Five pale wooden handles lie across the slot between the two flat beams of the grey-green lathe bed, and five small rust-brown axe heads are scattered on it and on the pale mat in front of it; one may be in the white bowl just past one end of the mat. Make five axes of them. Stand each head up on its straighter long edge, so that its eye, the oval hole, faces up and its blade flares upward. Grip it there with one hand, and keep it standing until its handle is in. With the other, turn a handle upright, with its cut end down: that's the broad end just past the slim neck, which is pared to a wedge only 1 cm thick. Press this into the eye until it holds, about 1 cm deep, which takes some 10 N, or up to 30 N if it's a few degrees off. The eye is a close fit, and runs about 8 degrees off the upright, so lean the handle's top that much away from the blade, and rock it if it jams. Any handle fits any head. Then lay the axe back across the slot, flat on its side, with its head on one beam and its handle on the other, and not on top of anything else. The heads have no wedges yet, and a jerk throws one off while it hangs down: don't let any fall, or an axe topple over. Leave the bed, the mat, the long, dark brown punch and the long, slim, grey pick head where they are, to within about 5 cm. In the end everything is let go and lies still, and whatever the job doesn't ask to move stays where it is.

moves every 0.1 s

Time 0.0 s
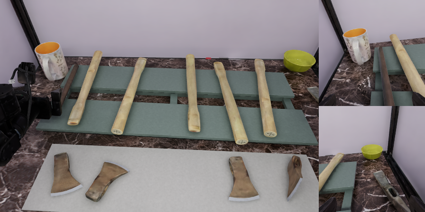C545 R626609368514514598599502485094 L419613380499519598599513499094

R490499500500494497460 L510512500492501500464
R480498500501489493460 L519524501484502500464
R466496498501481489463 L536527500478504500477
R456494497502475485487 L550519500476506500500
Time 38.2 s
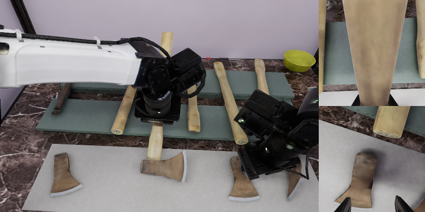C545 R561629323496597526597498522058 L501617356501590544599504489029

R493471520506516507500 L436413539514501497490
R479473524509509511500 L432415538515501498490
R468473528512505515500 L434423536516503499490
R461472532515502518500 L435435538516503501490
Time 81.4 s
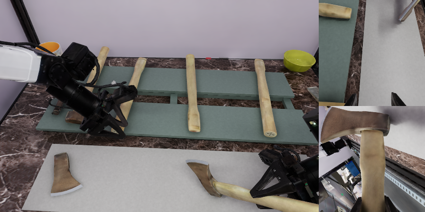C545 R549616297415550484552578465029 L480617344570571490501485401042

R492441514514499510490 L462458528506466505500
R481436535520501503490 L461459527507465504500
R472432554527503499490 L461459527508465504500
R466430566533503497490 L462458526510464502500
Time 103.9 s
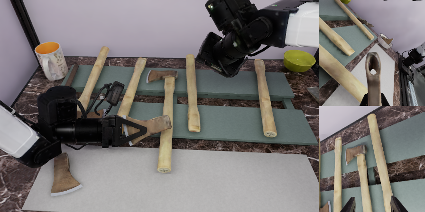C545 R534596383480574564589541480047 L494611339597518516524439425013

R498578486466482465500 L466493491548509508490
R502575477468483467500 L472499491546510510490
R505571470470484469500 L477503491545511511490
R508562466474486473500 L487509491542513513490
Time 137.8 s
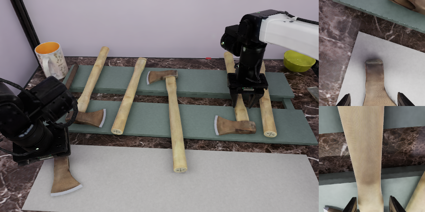C545 R565629377503600495599496486043 L438624331490594534597501526058

R467446518525494512500
R455453506529490515500
R444450501534487519500
R441447495536486522500
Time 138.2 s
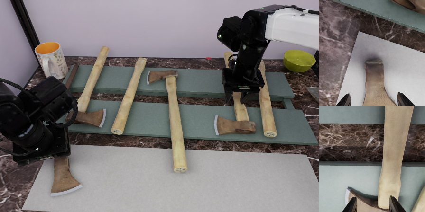C545 R556622374495599511600506496043 L438624331490594534597501526058

R442448494537486524500
R450455491534488523500
R455459488532488522500
R464466488525490518500
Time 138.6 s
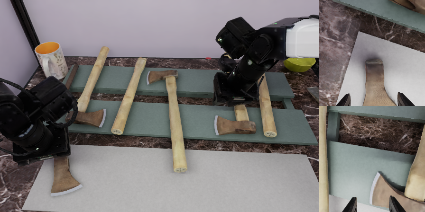C545 R545617365478592531597519512043 L438624331490594534597501526058

R473471488520492514500
R481473497515495511500
R487475503512498508500
R490475507510499507500
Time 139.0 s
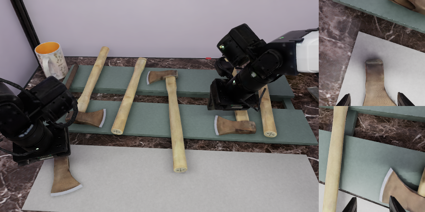C545 R541616362471588537595524518043 L438624331490594534597501526058

R491476507509499506500
R492477505508499505500
R493477505508499505500
R494479504507500505500
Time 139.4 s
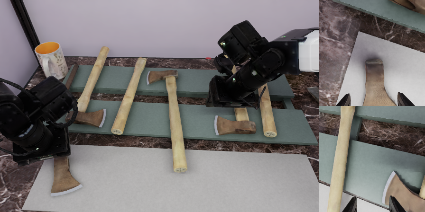C545 R539613363468586540595526520043 L438624331490594534597501526058

R496484503505500503500
R499493502
hold
R501504501
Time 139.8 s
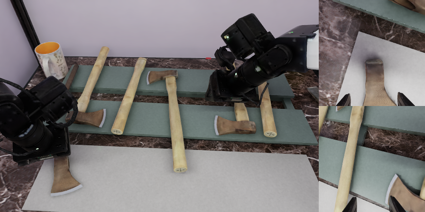C545 R539609364466583544594527521043 L438624331490594534597501526058

R501504500
R500504500
R500504500
R500504500
R500504500
R500504500
R500504500
R500503500
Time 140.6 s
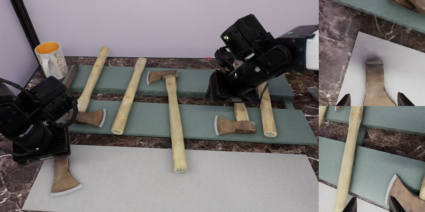C545 R539610364467584544594527521043 L438624331490594534597501526058

R500502500
hold
hold
hold
R491492500506498505500 L504506502496502498500
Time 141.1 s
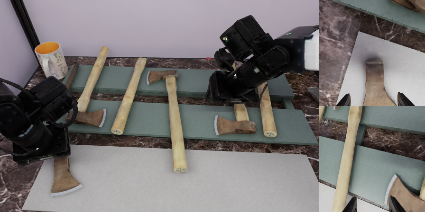C545 R539610364467584543594526521043 L438624331490594534597501526058

R482485501512497510500 L507512503491504495500
R474479493519494515500 L507519507487503493500
R470471486524491519500 L509524511485503492500
R471463480527490522500 L510526514490502493500
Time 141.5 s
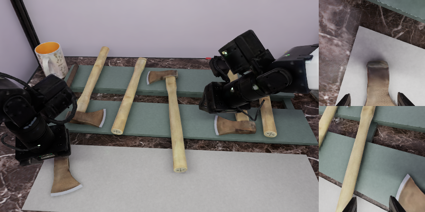C545 R533612359458577549590530530043 L437630332492598520596502528058

R471458480527490523500 L511526516496502494500
R479468482522492518500 L508528509499503496500
R485479483516494513500 L502531502498502499500
R492484492511497509500 L499526496497502500500
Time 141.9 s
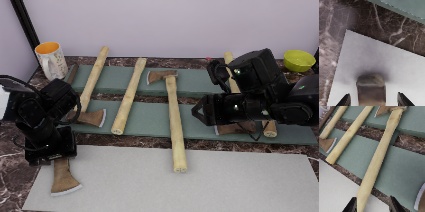C545 R527609351445563555583535544043 L438637335495598517596500528058

R496485498508499507500 L499517497497502500500
R498482503506500506500 L501508500
R499482503505500505500 L501506499
R500485502505500504500 L501506498
